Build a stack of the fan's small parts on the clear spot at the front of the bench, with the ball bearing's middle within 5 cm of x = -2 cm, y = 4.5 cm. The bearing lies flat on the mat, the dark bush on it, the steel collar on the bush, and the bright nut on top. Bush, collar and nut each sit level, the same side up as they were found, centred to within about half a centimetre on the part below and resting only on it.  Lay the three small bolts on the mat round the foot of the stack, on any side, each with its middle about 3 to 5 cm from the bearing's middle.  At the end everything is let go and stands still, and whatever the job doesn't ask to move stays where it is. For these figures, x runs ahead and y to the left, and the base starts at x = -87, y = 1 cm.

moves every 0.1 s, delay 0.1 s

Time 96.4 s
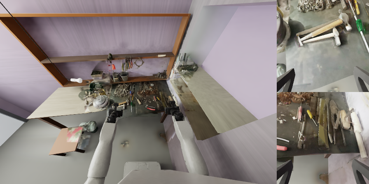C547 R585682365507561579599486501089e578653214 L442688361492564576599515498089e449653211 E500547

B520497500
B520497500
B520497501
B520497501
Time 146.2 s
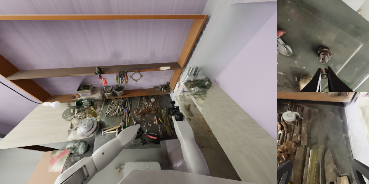C547 R587682364507561579599486502089e580653212 L501718302501600500417501445010e423644229 E500547

L501501504
L501499502
hold
hold
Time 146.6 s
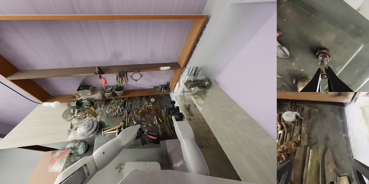C547 R587682364507561579599486502089e580653212 L501718303501600500417501444010e423644230 E500547

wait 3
L501505499
L501512497
L500512497
L500508498
L501505497
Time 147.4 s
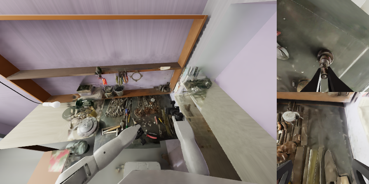C547 R587682364507561579599486502089e580653212 L501721304502600501418502443010e424644230 E500547

L501504497
L500502498500500501514
L499501498500500501512
L500500498500500500509
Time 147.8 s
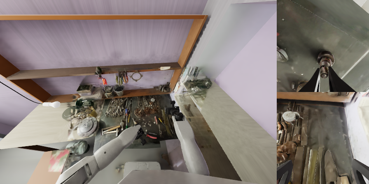C547 R587682364507561579599486502089e580653212 L501722304501600501418502443021e424645230 E500547

L500500498
L499501497
L500500498
L498492501
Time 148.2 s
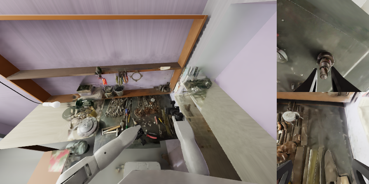C547 R587682364507561579599486502089e580653212 L501723303501600501418501443021e424645230 E500547

L497484504
L500482512501496499500
L503484518502493497500
L502491525504489495496
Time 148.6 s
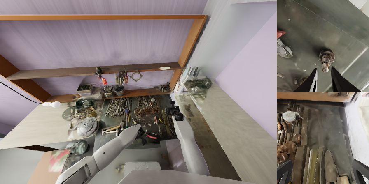C547 R587682364507561579599486502089e580653212 L501718306502600502420503440021e425645230 E500547

L502497527505486494500
L502500530506484493495
L503501531506483493495
L503501532506483494493
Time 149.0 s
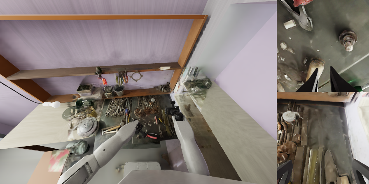C547 R587682364507561579599486502089e580653212 L501717319510599513436516425015e427646231 E500547

L504500533507483494495
L505501534508483495500
L504502533507483495500
L504503534507484496495
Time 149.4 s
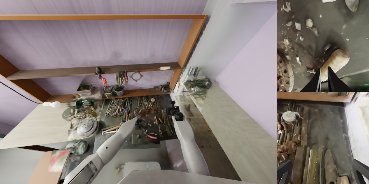C547 R587682364507561579599486502089e580653212 L502717333513596526457529414011e434647231 E500547

L504501535508485496495
L504500523505490498500
L504501520504491498496
L502502521505490498500
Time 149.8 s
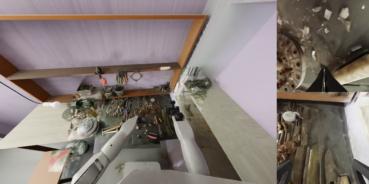C547 R587682364507561579599486502089e580653212 L504719342511593535473537411000e441649233 E500547

L500503520505491499500
L503505512503495499500
L502506510502497499500
L501507508501497500505
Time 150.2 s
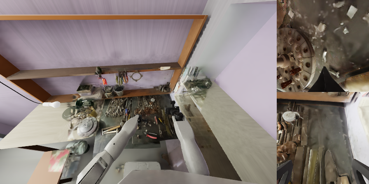C547 R587682364507561579599486502089e580653212 L504721348509591541481542411000e446650234 E500547

L500505508
L501502507
L501502506
L501504505
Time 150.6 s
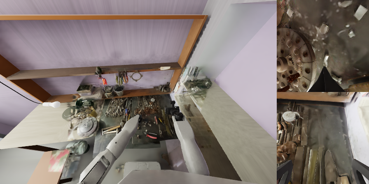C547 R587682364507561579599486502089e580653212 L504724350508591541483542411000e448650235 E500547

L501505504
L501503504
L501500504
L501498503
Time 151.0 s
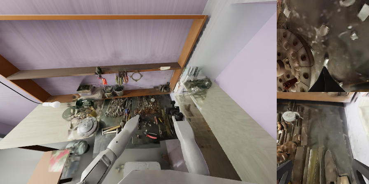C547 R587682364507561579599486502089e580653212 L504726351508591541483542411000e450650236 E500547

L500497502
L500498502
L500498502
L500498502
L500498502
L500498501
hold
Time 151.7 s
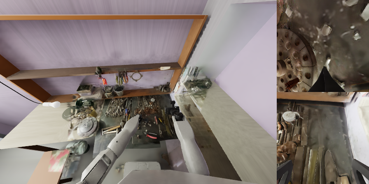C547 R587682364507561579599486502089e580653212 L504726351508591542483542411000e450650236 E500547

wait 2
L501503504501499499500
L501508509
L501509506
L502506504
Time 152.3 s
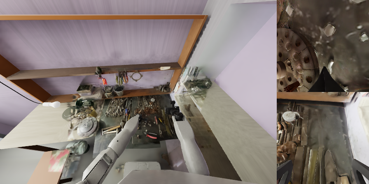C547 R587682364507561579599486502089e580653212 L504729353508590543484543411000e451650237 E500547

L501504502
L501503501
L501502498496500501500
L501502496492500502500
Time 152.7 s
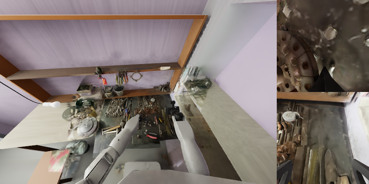C547 R587682364507561579599486502089e580653212 L504730354508591541484542411000e453649240 E500547

L501500498490500502500
L501499499490500502500
L501499498490500502500
L501499496490500502500
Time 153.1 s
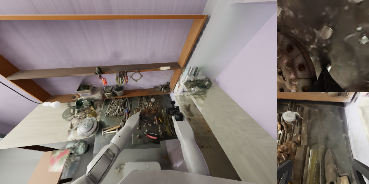C547 R587682364507561579599486502089e580653212 L504730353505596528484528406000e455648244 E500547

L500500494489500501500
L500500493489500502500
L499500490489500502500
L498500487489501502500
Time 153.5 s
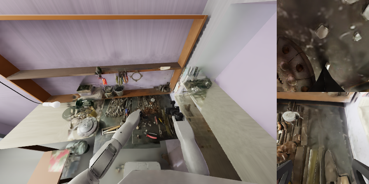C547 R587682364507561579599486502089e580653212 L504730351503599514483514402000e456646249 E500547

L498501489492500501500
L498501491494500501500
L497497492496500501500
L496492492
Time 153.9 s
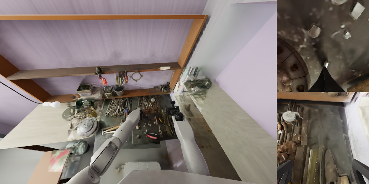C547 R587682364507561579599486502089e580653212 L503729349502600506483506402000e456645252 E500547

L497480498498501501514
L497469504498502501508
L499483506499503501514
L502497509500503500508
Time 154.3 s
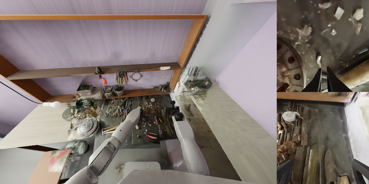C547 R587682364507561579599486502089e580653212 L503721348501600503480503402010e455645252 E500547

L502508503498502501506
L502509495
L503507494
L501506495
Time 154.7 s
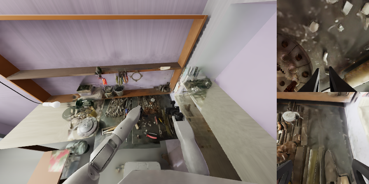C547 R587682364507561579599486502089e580653212 L503724349500600501478501402015e456644254 E500547

L500507495
L501507494
L501505495
L501502497
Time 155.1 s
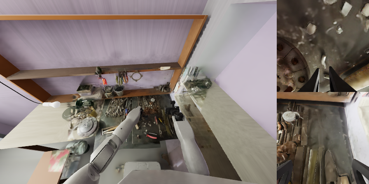C547 R587682364507561579599486502089e580653212 L503726348500600501479501402015e456644254 E500547

L501501498
hold
L501500498
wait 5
L500502502
L500504504
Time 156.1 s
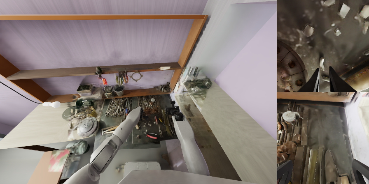C547 R587682364507561579599486502089e580653212 L503727348500600501478501402015e456644254 E500547

L501504504
L501503504
L501503504
L501502502
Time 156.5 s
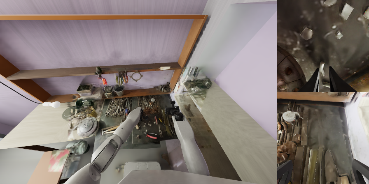C547 R587682364507561579599486502089e580653212 L504729348500600501478501402015e458644254 E500547

L500501501
L500500501500500500495
L500499502500500500495
L500498502501500500493
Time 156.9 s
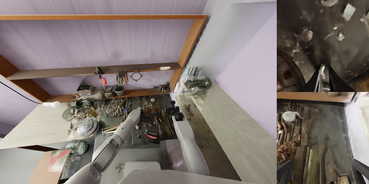C547 R587682364507561579599486502089e580653212 L504730348500600500478500402011e458644255 E500547

L501498502501500500494
L499499501500500500495
L499499501500500500495
L500498501500500500495
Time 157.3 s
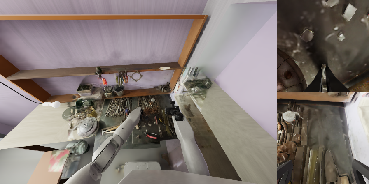C547 R587682364507561579599486502089e580653212 L504730348500600501478501402006e458644255 E500547

L500498501500500500495
L500498501500500500505
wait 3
L498494498
L497489497
L497483489501502500500
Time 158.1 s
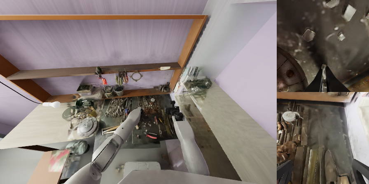C547 R587682364507561579599486502089e580653212 L505727348501600501477501403006e456644253 E500547

L495481481501503500500
L495486468499504500500
L496491462499505501500
L497495466500505501500
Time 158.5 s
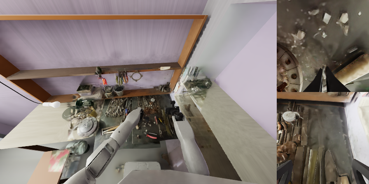C547 R587682364507561579599486502089e580653212 L505720339502600501472502404006e450646247 E500547

L498496466500505501500
L497496464500506501500
L497497462500506500500
L496501462499506500500
